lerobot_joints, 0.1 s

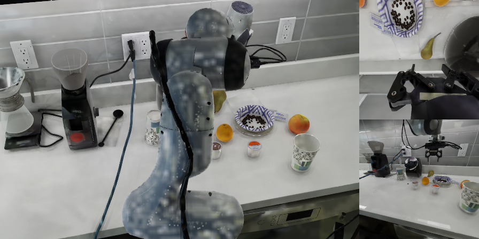R joints -4 31 -13 -92 20 139 -36, 743 -175 160, 33 5 -94, -17 99 -1, 88. Camera -456 9 962, 76 0 -65, 0 -100 0
{"j1.pos": -4.2, "j2.pos": 30.9, "j3.pos": -12.7, "j4.pos": -92.1, "j5.pos": 19.9, "j6.pos": 138.7, "j7.pos": -35.9, "grip.pos": 100}

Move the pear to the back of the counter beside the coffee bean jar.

{"j1.pos": -4.1, "j2.pos": 31.0, "j3.pos": -12.8, "j4.pos": -92.4, "j5.pos": 19.3, "j6.pos": 138.0, "j7.pos": -35.9, "grip.pos": 100}
